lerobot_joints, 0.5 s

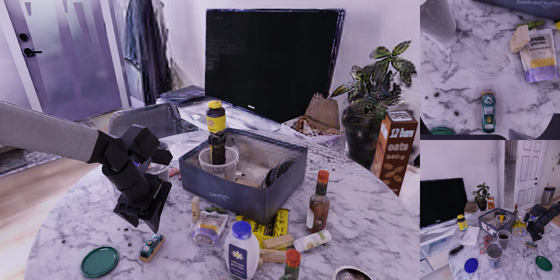R joints 4 115 77 -29 -4 -10, 418 33 91, 39 9 -91, 26 -97 2, 54. Camera 150 -421 563, 67 59 -46, 63 -77 -6
{"j1.pos": 4.2, "j2.pos": 114.9, "j3.pos": 77.1, "j4.pos": -28.6, "j5.pos": -3.6, "j6.pos": -10.4, "grip.pos": 73}

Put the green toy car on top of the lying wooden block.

{"j1.pos": 3.6, "j2.pos": 113.6, "j3.pos": 75.9, "j4.pos": -31.3, "j5.pos": -4.6, "j6.pos": -10.6, "grip.pos": 73}
